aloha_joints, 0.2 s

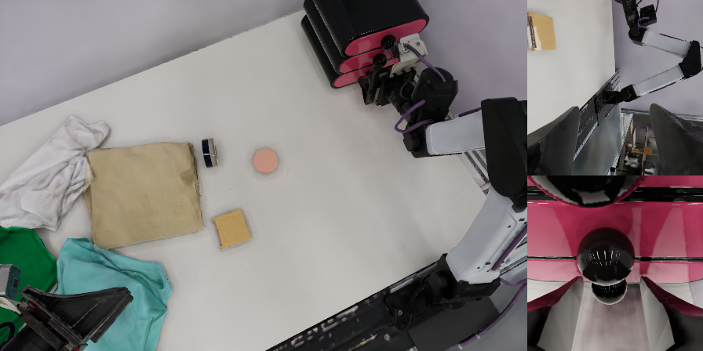R joints -22 117 45 56 -15 -5, 472 -442 40, 96 -9 -26, -9 -100 0, 55. L joints 14 61 40 -25 70 -35, 236 193 213, 46 -85 -25, -2 -29 96, 63. Camera 145 7 751, 29 -14 -95, -44 -90 0
[0.253, 1.066, 0.691, -0.440, 1.214, -0.618, 0.75, -0.379, 2.040, 0.780, 0.981, -0.260, -0.087, 0.65]

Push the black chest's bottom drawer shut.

[0.253, 1.066, 0.691, -0.440, 1.214, -0.618, 0.75, -0.376, 2.044, 0.782, 0.987, -0.260, -0.079, 0.67]
